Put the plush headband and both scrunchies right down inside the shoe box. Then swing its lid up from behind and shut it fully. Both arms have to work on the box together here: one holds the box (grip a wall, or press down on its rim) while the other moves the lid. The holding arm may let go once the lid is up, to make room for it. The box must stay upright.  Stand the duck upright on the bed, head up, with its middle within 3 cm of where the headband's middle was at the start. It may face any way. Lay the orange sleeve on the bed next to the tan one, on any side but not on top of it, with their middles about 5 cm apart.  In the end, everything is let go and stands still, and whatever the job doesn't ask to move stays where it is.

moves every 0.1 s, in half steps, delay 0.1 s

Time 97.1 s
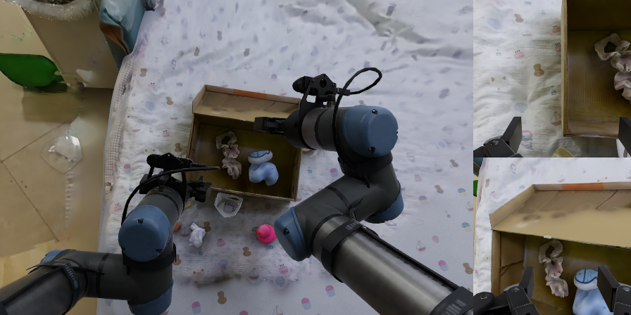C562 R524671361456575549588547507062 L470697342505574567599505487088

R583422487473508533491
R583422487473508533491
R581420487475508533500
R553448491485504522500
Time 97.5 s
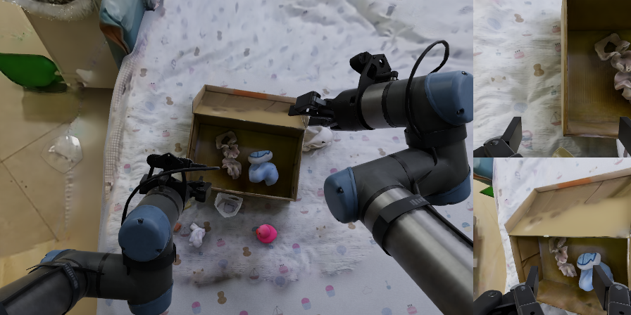C562 R540657359442572539576565493053 L470697342505574567599505487088

R522478497494502510500
hold
hold
hold
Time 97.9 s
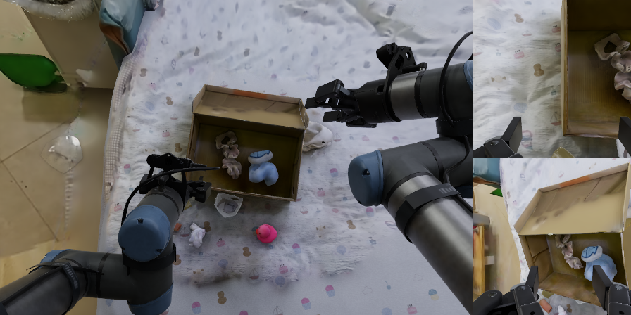C562 R543654358439570537573568491053 L470697342505574567599505487088

hold
R498506509499500502500
R497528531490502511500
R500558562479504523500
R510590588471508534500
R523614599465510541500
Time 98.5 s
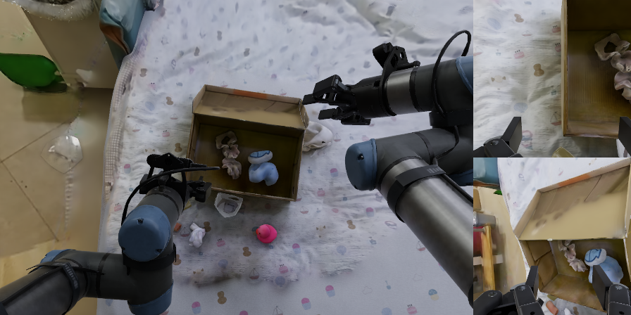C562 R542663368432566531564575481053 L470697342505574567599505487088

R540632599463510544500
R551638587463510546500
R557632569469510542500
R554610547475508535500
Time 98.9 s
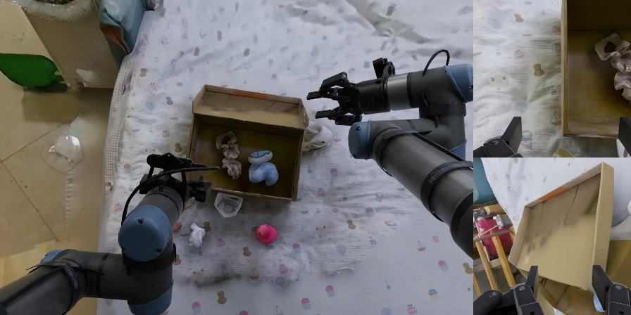C562 R551687384417551523539583460053 L470697342505574567599505487088

R539572528485506522500
R519530510492502510500
R505506503
hold
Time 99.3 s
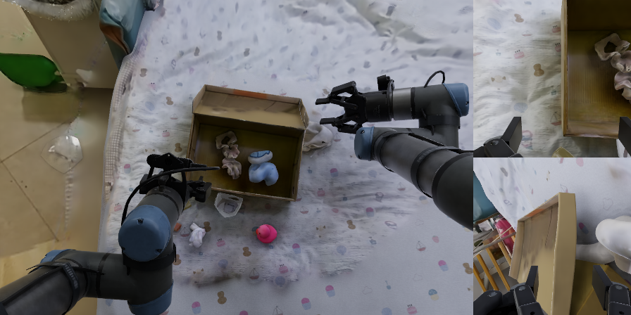C562 R555697387413544521530583453053 L470697342505574567599505487088

hold
hold
hold
R494502501 L500508510500500498460
R486506503 L502518518500500498460
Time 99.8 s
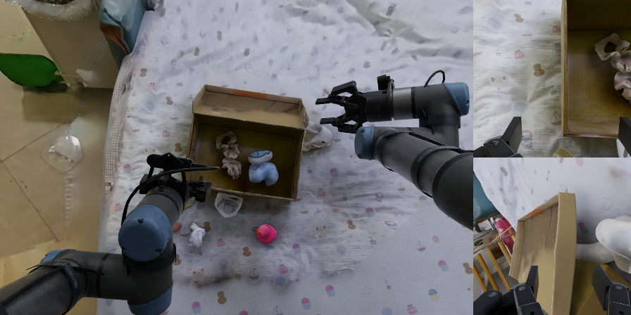C562 R556696388413544521530583453053 L470698342506574567599505487087

R481508505 L502522524501500498460
R484508504502502500500 L500516518502500500465
R484508504 L500516518500500500480
R482510504 L501518520500500500490
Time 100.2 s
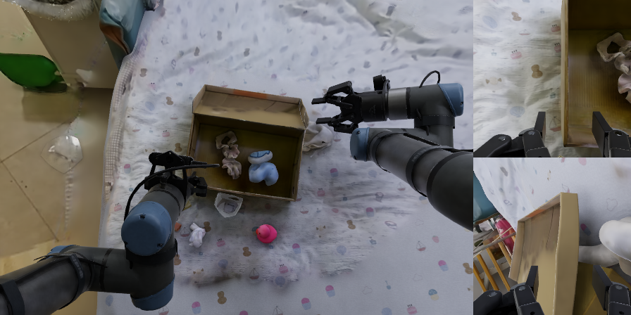C562 R553697388413543523530584454053 L470701346506574567599504487036

R478512503 L502524524
R486508503 L501514514
R482510504 L500508510
R479512505 L499504506
